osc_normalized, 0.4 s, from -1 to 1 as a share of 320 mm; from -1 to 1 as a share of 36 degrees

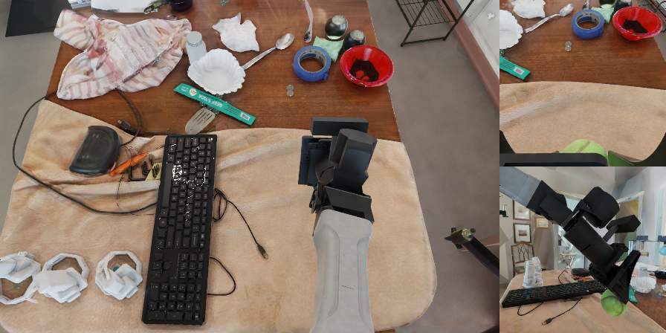R 366 -241 132, 70 -29 -66, -38 -93 1, 54. Camera 155 -3 767, 38 -14 -91, -35 -94 0

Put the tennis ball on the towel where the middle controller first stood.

[-0.255, 0.009, -0.078, 0.020, 0.026, -0.150, 0.62]
